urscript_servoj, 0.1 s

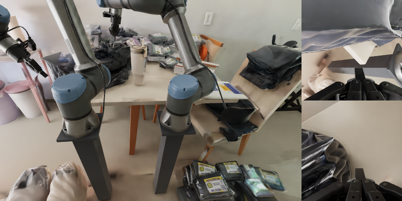R joints -58 -131 -53 -81 100 -31, 718 125 224, -2 20 -98, 89 -44 -10, 0. L joints -24 -104 -107 -101 84 111, 281 464 126, -17 -65 -74, -64 -50 59, 0. Camera -474 -13 497, 80 -13 -59, -12 -99 6
servoj([-1.0144, -2.2827, -0.9169, -1.4204, 1.7529, -0.5494]) # right
rq_move(255) # right
servoj([-0.4134, -1.8115, -1.8635, -1.7660, 1.4668, 1.9432]) # left
rq_move(255) # left

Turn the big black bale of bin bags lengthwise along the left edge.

servoj([-1.0391, -2.2586, -0.9524, -1.4022, 1.7713, -0.6086]) # right
rq_move(254) # right
servoj([-0.4302, -1.8392, -1.8185, -1.7767, 1.4893, 1.9608]) # left
